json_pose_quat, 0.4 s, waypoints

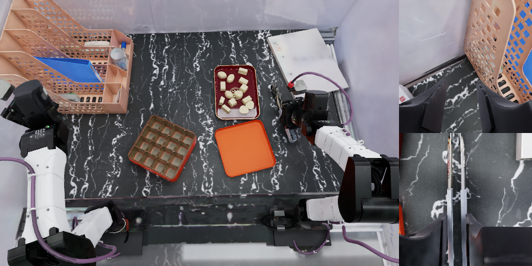R 353 -293 34, 63 16 -76, 22 -98 -2, 20. L 300 496 241, 47 79 -40, 88 -47 11, 39. Camera -10 23 894, 34 0 -94, -1 -100 -1
{"right": {"position": [0.353, -0.293, 0.034], "rotation": [0.047, -0.933, -0.098, -0.344], "gripper": 0.020}, "left": {"position": [0.300, 0.496, 0.241], "rotation": [0.242, -0.701, -0.454, -0.493], "gripper": 0.039}}

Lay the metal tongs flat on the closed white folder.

{"right": {"position": [0.443, -0.335, 0.080], "rotation": [0.046, -0.924, -0.079, -0.370], "gripper": 0.017}, "left": {"position": [0.260, 0.518, 0.247], "rotation": [0.231, -0.702, -0.465, -0.488], "gripper": 0.040}}
